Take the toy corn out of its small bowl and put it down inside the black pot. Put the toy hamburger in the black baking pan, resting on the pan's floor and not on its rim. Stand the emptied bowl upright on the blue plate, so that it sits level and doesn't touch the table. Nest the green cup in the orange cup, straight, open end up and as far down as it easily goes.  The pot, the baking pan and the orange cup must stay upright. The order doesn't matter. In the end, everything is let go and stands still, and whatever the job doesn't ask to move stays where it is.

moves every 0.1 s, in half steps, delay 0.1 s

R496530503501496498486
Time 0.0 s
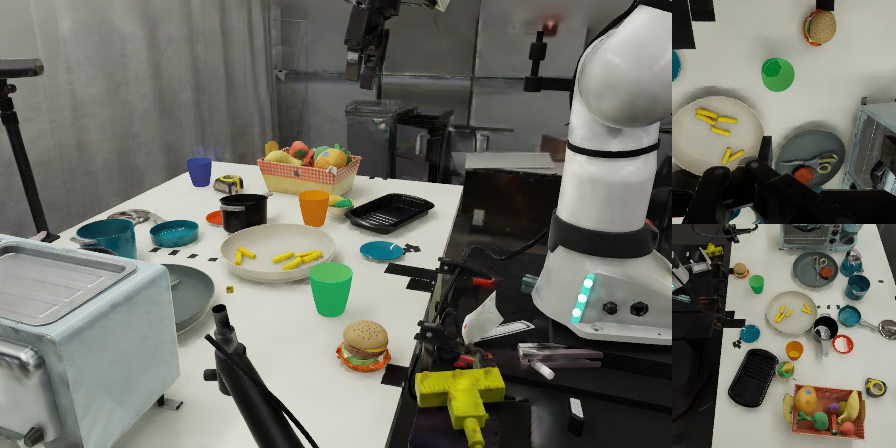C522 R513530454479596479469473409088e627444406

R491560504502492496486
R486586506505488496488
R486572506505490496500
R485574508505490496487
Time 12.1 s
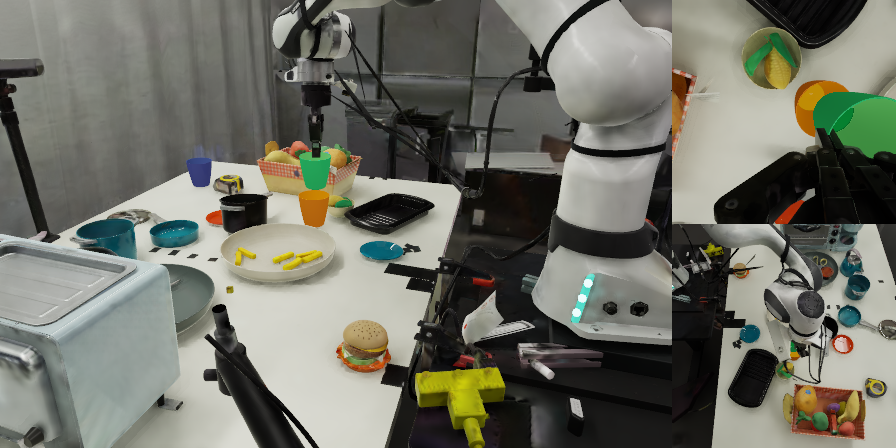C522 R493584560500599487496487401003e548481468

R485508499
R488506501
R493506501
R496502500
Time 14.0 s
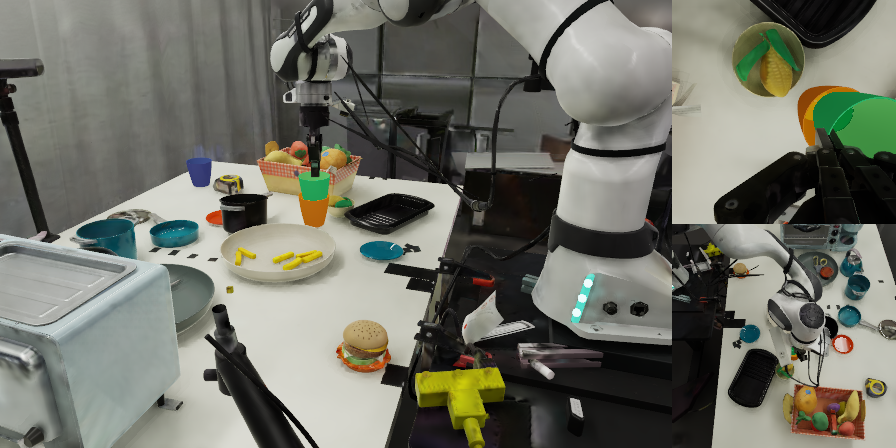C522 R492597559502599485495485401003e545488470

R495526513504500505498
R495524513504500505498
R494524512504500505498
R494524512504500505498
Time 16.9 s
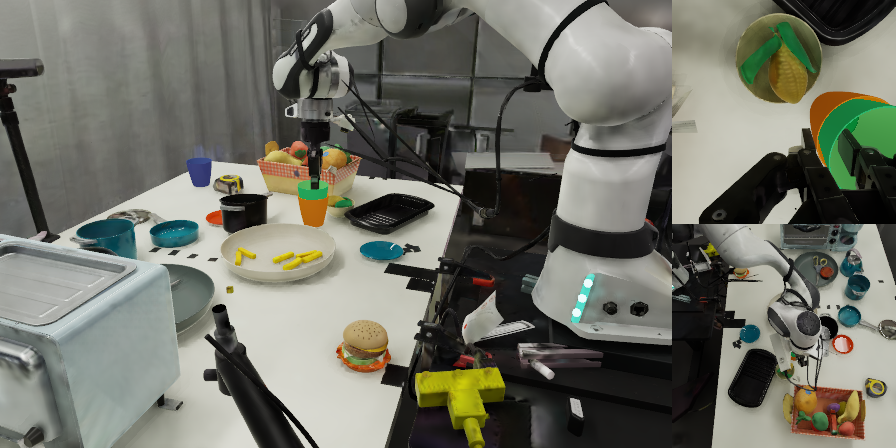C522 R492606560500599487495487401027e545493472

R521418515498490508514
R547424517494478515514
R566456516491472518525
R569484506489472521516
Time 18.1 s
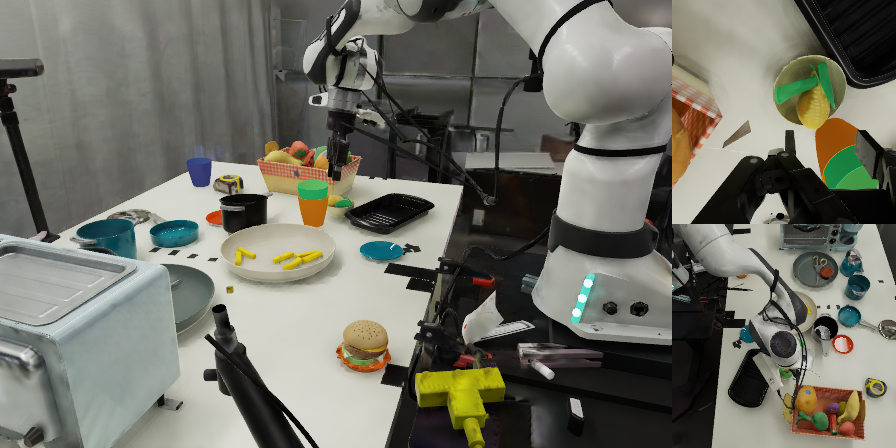C522 R504602567487598483522486404054e555488477

R502510496496492512500
R499510497496494512500
R495506497497496510500
R495500497498498508500
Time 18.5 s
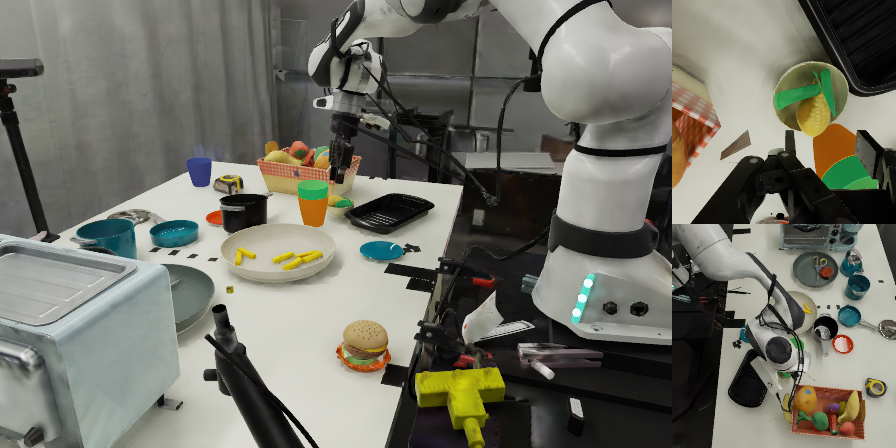C522 R505604567485597481527486405054e556489479

R492496498499500506500
R490494497
R491494495
R491494495
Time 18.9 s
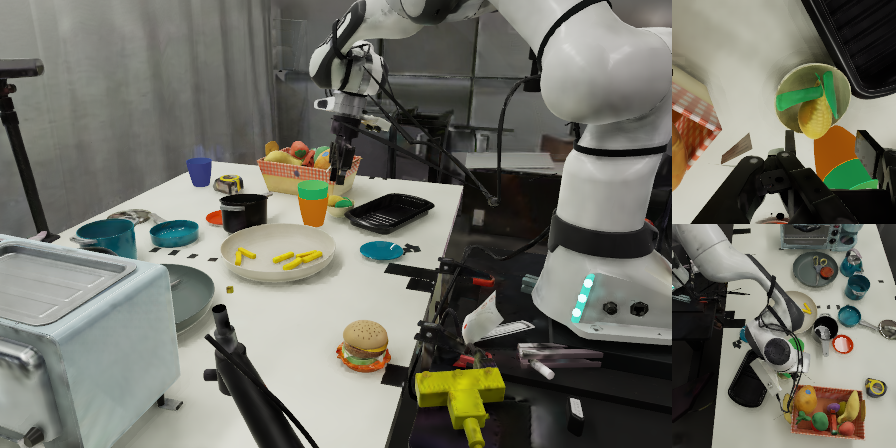C522 R505604568484597481528486405054e557489479

R496494495
R497494496
R499494497
R501496498
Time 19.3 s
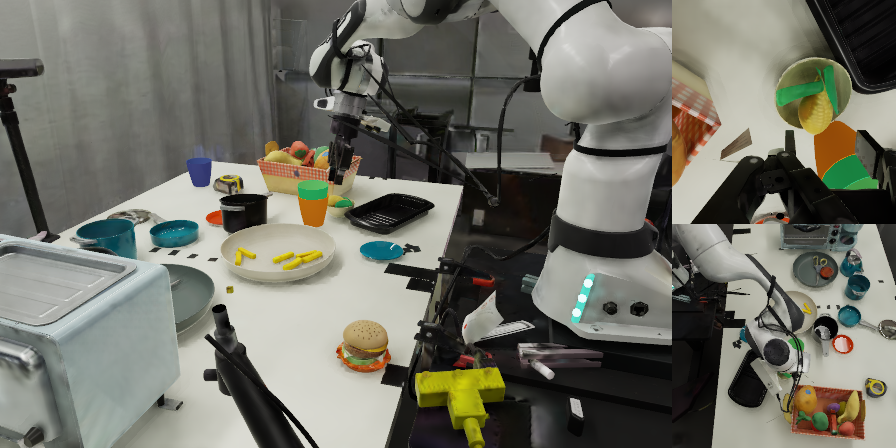C522 R504604567482597481527486405054e557489479

R502496496
R502496496
R502496496
R502496496
R502496496
R501496498
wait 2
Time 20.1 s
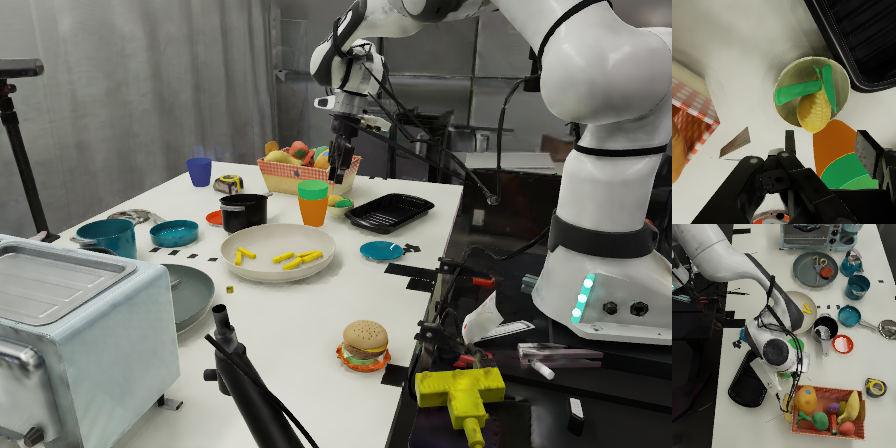C522 R504604567482596481527486405054e557489479

hold
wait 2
R501516498498516499500
R501530498498530499500
R500542496498528499500
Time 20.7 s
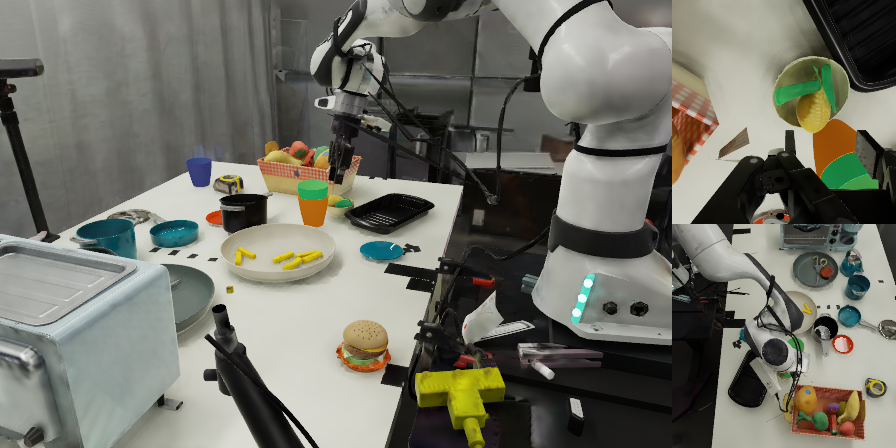C522 R504604567482596481527486405054e557489479

R498544495499520497500
R493542496501512498500
R489538499501508498500
R488536501501506498500
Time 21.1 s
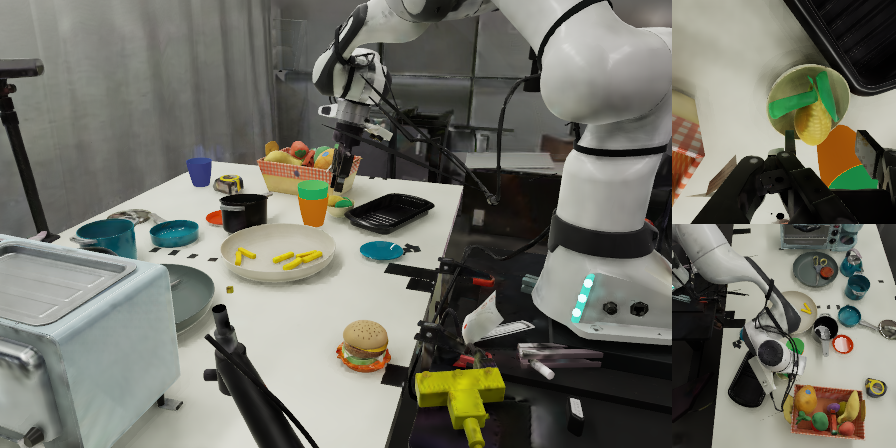C522 R505608566479596482517486403054e557489479

R489534503501506498500
R488532505502506496500
R488532505
R488532505
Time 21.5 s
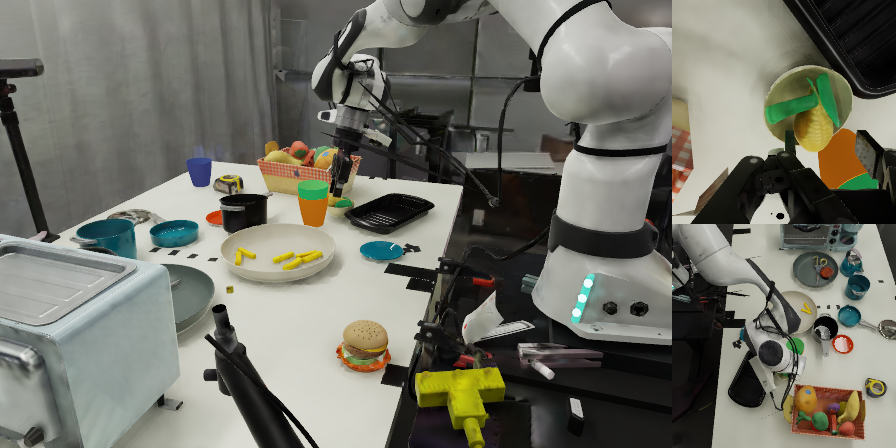C522 R504612565479596482516486402054e557490479

R490526506
R492522507
R493516510
R493514510
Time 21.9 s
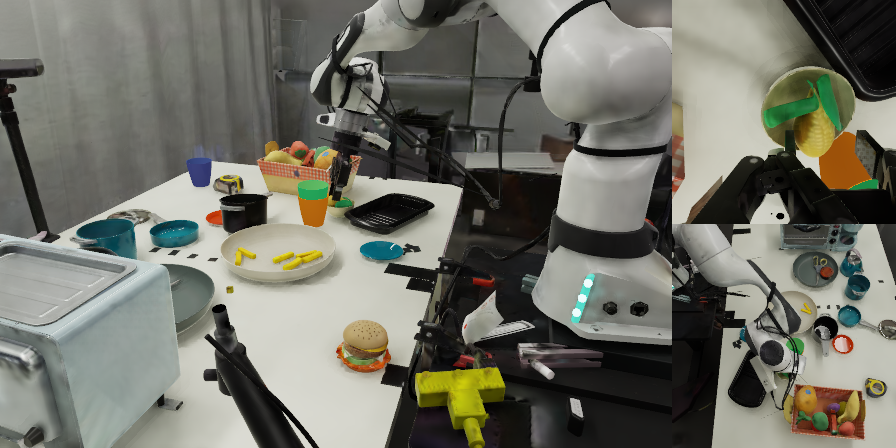C522 R504614564479596483516486402054e556491479

R493514510
R493514510
R493512510
R495510511
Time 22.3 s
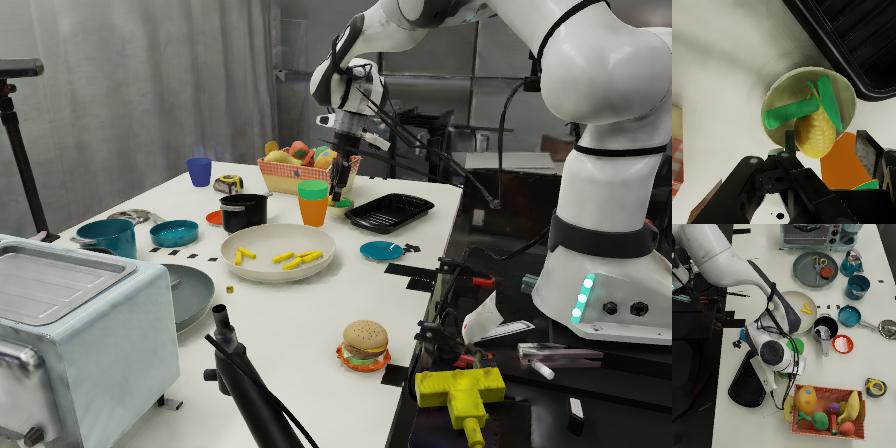C522 R504615564479596483515486402054e556491479

R497506510
R500502509
R502500505
hold
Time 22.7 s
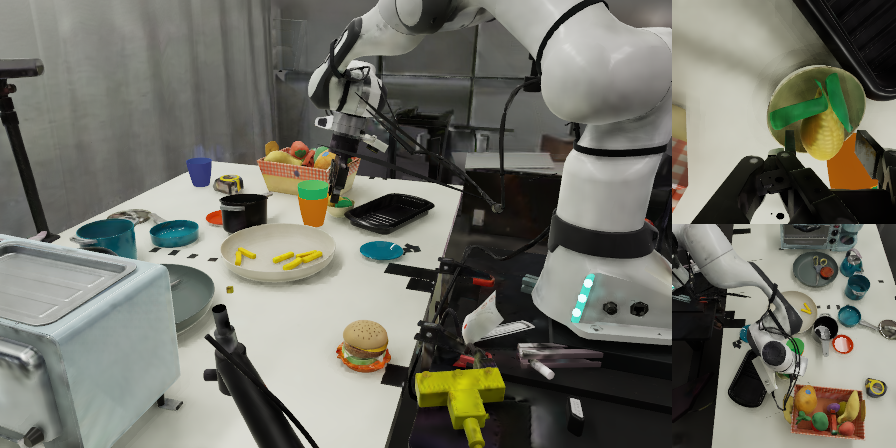C522 R503616565480597484514486402054e555493479

hold
R502498496
R500498496
R500498496
R500498496
R502498496
R502498496
R502498496
R502500496497498501460
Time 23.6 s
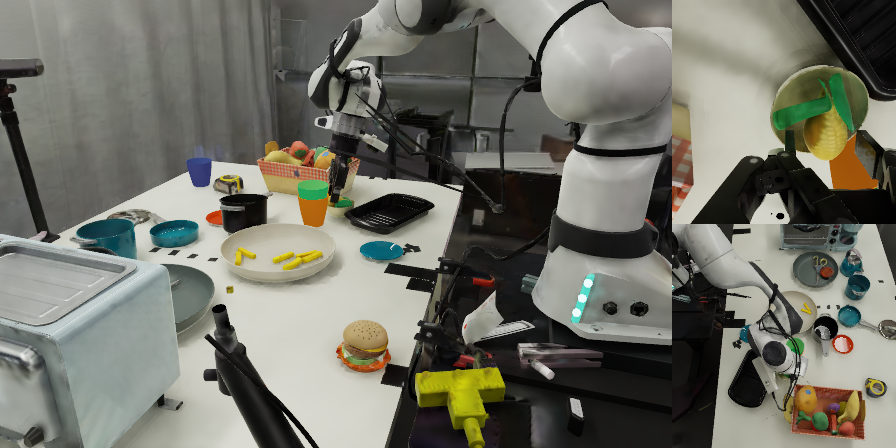C522 R503616566480597484514487402054e555494479

R502500496497498501460
R501500498499500502460
R500500500500500500460
R502500501500500500464
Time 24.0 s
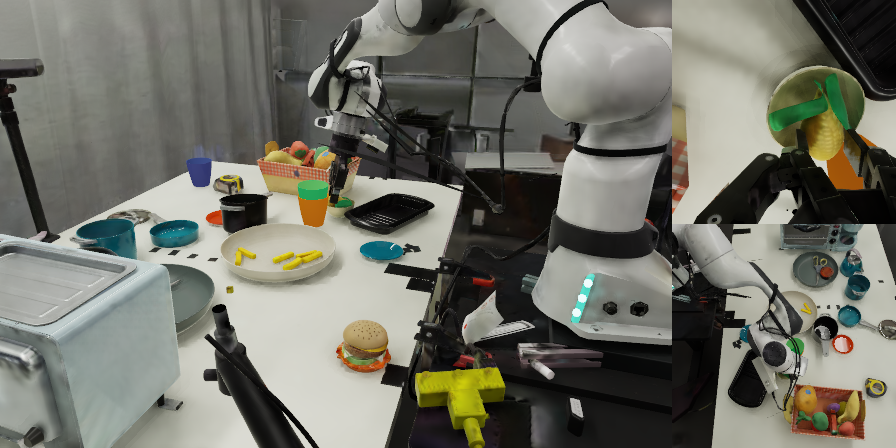C522 R503616565480597483514486402036e555494479

R503502499500498500469
R503502499500498500469
R503502499500498500469
R503464499
R503424499
R499382497503502499490
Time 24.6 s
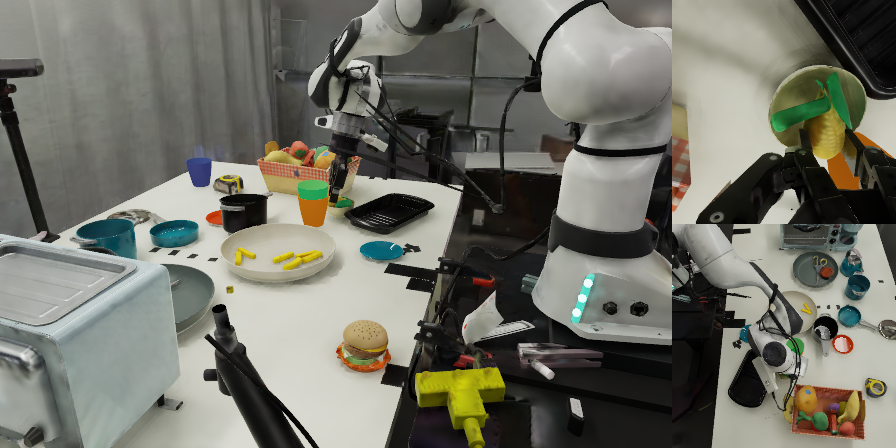C522 R503615566480596483514486402031e555493479

R497350496505506498490
R490340484506510496490
R482344469505512494490
R460364450504514493490
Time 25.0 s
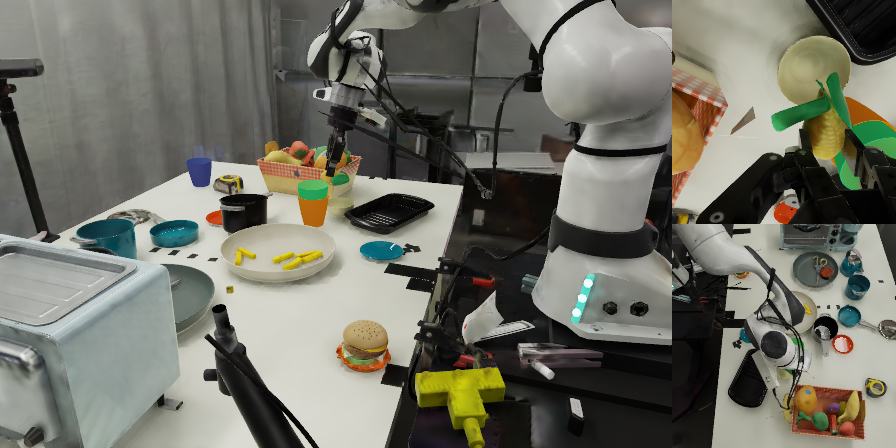C522 R500596568478596486512489401031e556484476

R442384439504514493490
R430426435505514494490
R429460437506512492490
R434484444506512492490
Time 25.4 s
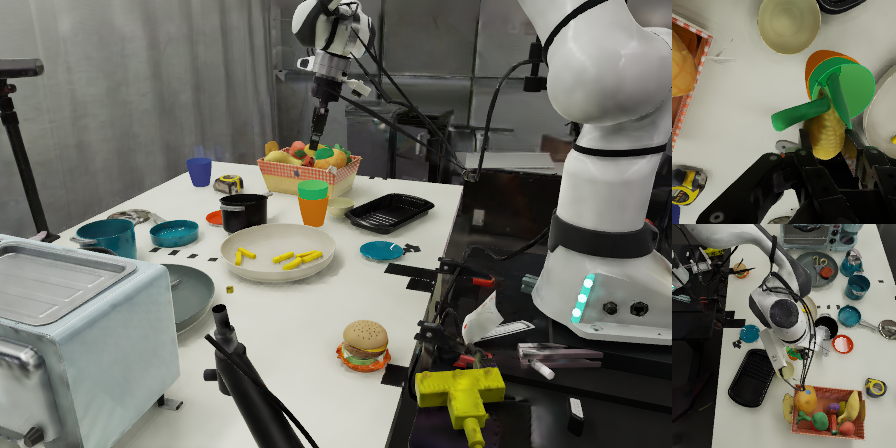C522 R489579562477597489506490401031e555475468

R436502454508512493490
R434512462510512494490
R434518466509512496490
R431526469511512497490
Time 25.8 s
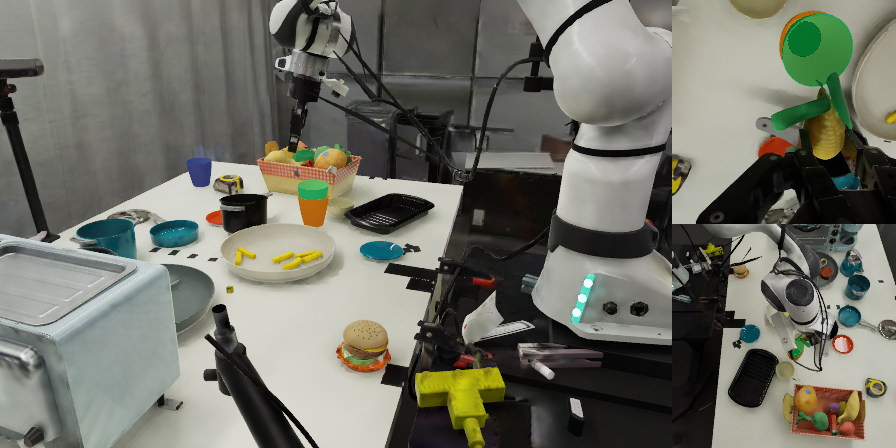C522 R477579554479597490501490400031e550474464

R429534472512512495490
R428538474512510495490
R425540475512510495490
R421538480513510497490
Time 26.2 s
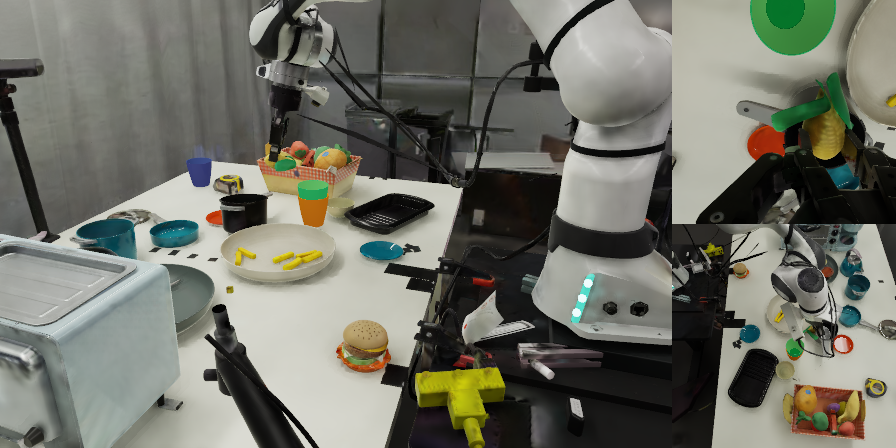C522 R466584547480598493497492400031e545476461

R422536485513510497490
R442526495513510497490
R448520500510508498490
R455514504510508498490
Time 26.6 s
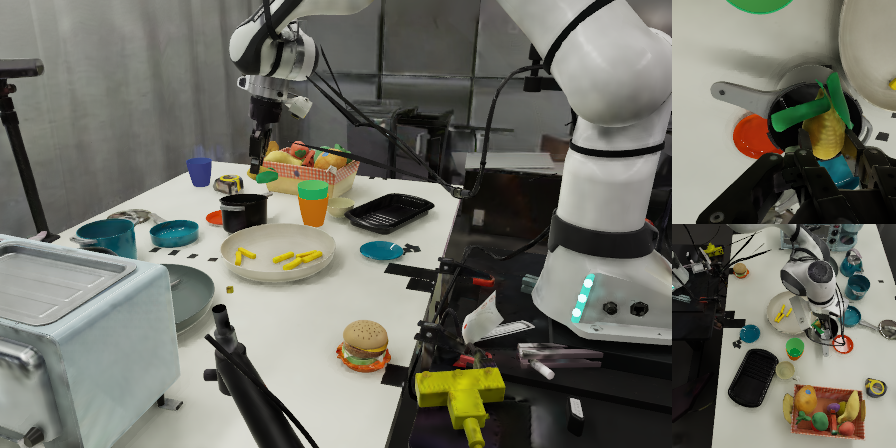C522 R456589541480598496493494400031e540480459

R457510505510508498490
R460508504510506498490
R463508506512506499490
R468506506512504499490
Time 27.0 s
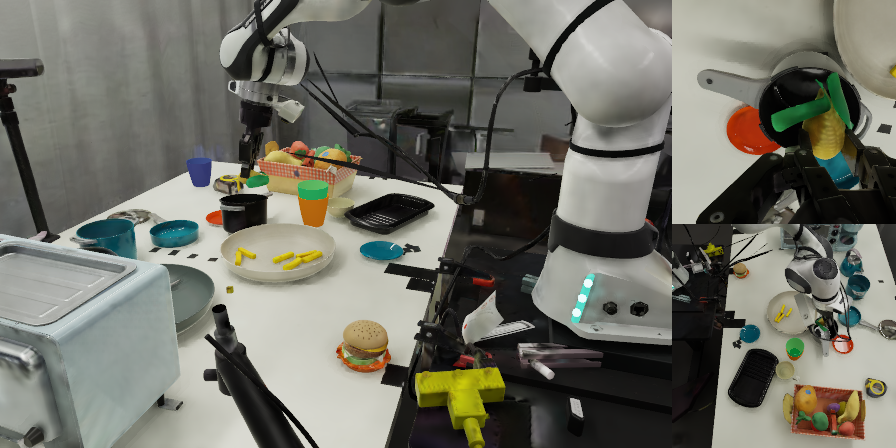C522 R451590540481598497491495401031e538483458

R471506508510504498490
R474506507510504498490
R474506507510504498490
R476504508510504498490
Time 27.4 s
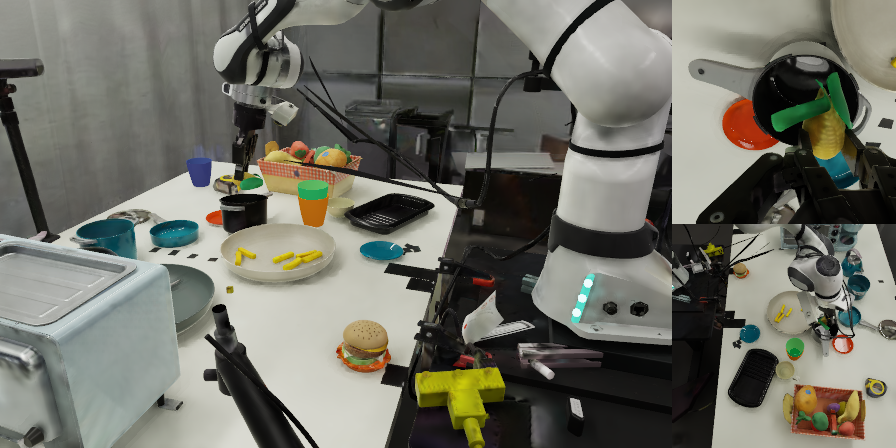C522 R448591538481598498490496401031e537484458

R481502511510504498490
R485502512510504498490
R488500514507504499490
R490500515507502499490
